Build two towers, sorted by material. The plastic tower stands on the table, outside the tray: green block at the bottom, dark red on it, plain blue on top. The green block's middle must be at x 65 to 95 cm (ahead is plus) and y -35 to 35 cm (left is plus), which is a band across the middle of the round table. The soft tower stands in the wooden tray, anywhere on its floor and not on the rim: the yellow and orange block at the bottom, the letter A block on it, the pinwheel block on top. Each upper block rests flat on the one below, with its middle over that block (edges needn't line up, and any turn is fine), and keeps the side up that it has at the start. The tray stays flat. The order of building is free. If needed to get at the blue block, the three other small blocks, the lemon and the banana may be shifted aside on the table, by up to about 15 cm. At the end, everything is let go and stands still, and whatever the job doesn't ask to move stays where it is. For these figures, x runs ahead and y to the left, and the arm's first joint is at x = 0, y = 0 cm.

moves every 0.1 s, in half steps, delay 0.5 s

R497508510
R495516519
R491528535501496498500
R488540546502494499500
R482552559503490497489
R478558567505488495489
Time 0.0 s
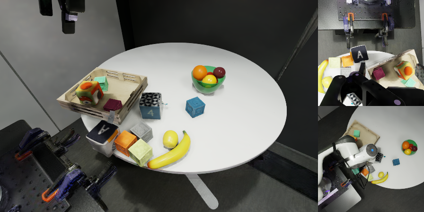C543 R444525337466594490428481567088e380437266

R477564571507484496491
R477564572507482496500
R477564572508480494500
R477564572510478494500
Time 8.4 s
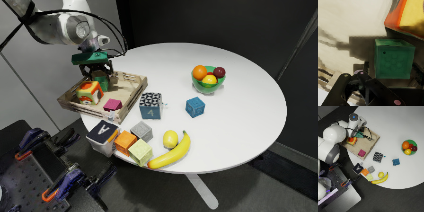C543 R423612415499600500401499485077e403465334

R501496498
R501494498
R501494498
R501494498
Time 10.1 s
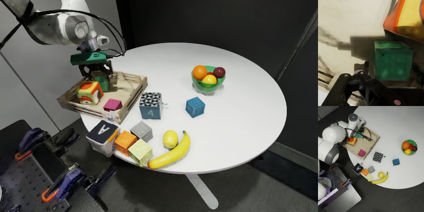C543 R422612414500600500401500486076e403464333

R500502500498500499460
R502502501500500500460
hold
hold
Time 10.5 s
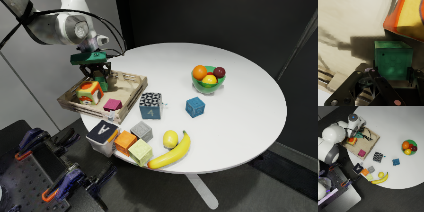C543 R422611414500600500401500485048e403464333

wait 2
R504484501
R508466500
R525446498
R542430497500502500490
R562428494502504501490
R575434491501504502490
R582446488501504502490
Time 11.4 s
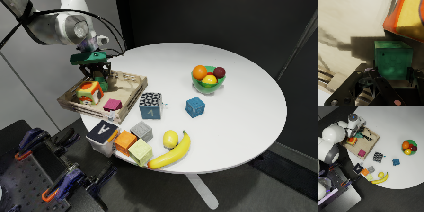C543 R422611414500600500401500485048e403464333

R584458489501504504490
R583464493503506505490
R582466497503506505490
R579468498503506505490
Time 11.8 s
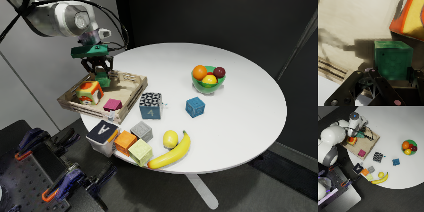C543 R428603413501600499401501488048e403461329

R579468498503506505490
R581472501505506505490
R582474501505506505490
R582480501504508507460
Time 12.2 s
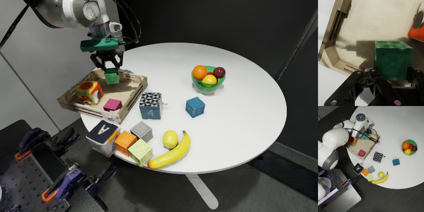C543 R442597410502600498400502493048e406458326

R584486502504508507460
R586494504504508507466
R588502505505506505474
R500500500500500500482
